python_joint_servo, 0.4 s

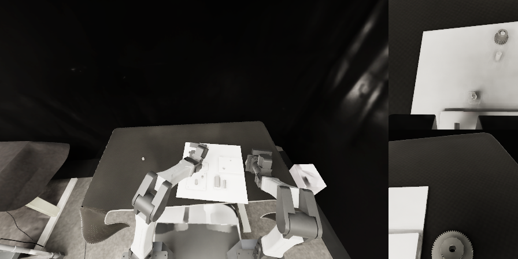R joints -10 97 44 21 0 0, 426 -322 45, 84 -14 -52, -16 -99 0, 56. L joints -34 118 83 -16 -26 -14, 445 32 43, 71 5 -70, -10 -98 -17, 7. Camera -58 20 865, 70 0 -72, -2 -100 -2
right.servo_j([-0.168, 1.685, 0.766, 0.371, -0.002, -0.002])
right.gripper.move(0.056)
left.servo_j([-0.588, 2.053, 1.447, -0.281, -0.453, -0.244])
left.gripper.move(0.007)

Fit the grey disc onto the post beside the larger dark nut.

right.servo_j([-0.163, 1.797, 0.854, 0.446, 0.003, 0.000])
left.servo_j([-0.596, 2.080, 1.462, -0.272, -0.449, -0.246])
left.gripper.move(0.000)
